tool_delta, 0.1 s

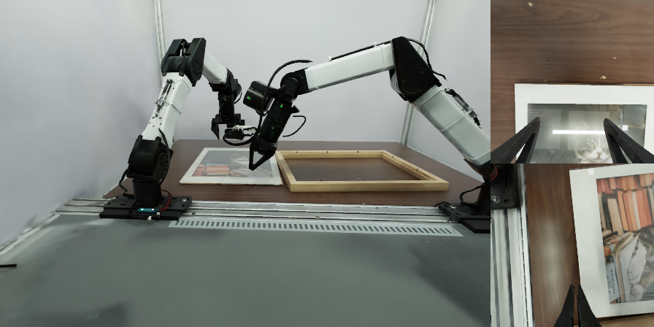R 22 235 699, -42 91 5, 13 0 99, 6. L -66 232 1071, 4 93 37, 100 -3 -3, 88. Camera 303, 0 31 95, 100 0 0

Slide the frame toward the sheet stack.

R472515476494504513504 L476478484497505499501
